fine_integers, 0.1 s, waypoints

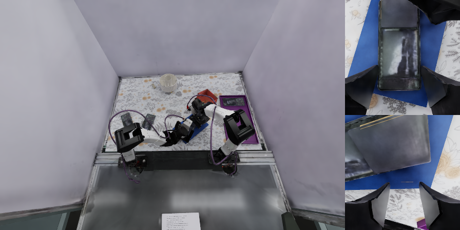R 240 -184 27, 15 8 -98, 62 -79 3, 51. L 191 -66 25, 63 -50 -59, -62 -79 0, 76. Camera -179 -20 952, 49 4 -87, -3 -100 -6
24044,-18411,2686,-29302,-10127,-2676,5149,19099,-6630,2487,24204,-8385,12306,7617

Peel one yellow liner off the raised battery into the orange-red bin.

23992,-18477,2713,-29353,-10415,-2574,4726,18902,-6490,2200,24401,-8620,12073,5736
